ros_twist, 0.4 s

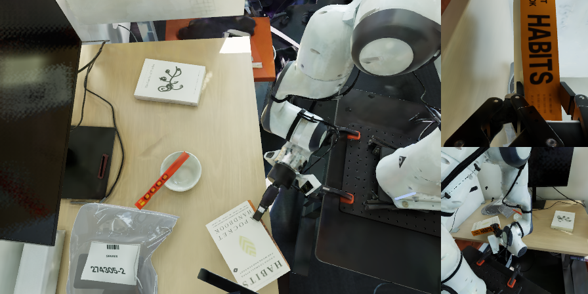R 383 222 93, 31 94 -11, 7 10 99, 45. Camera 451 376 950, 10 -37 -93, -97 -25 0

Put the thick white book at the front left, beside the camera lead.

twist: {linear: {x: 0.002, y: 0.114, z: -0.020}, angular: {x: -0.04, y: 0.02, z: 0.14}}
gripper: {position: 0.009}
